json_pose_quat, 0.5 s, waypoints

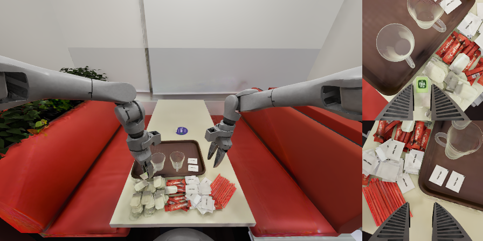R 397 -147 87, -7 20 -98, 94 34 0, 50. L 312 184 98, 5 -4 -100, -71 -70 -1, 36. Base. Camera -115 25 637, 87 0 -50, 0 -100 1
{"right": {"position": [0.397, -0.147, 0.087], "rotation": [0.086, -0.571, -0.814, -0.061], "gripper": 0.050}, "left": {"position": [0.312, 0.184, 0.098], "rotation": [0.009, 0.923, -0.384, 0.030], "gripper": 0.036}, "base": [0.000, 0.000, 0.000]}

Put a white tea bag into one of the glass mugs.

{"right": {"gripper": 0.051}, "left": {"position": [0.398, 0.156, 0.146], "rotation": [0.118, 0.873, -0.367, 0.298], "gripper": 0.033}}
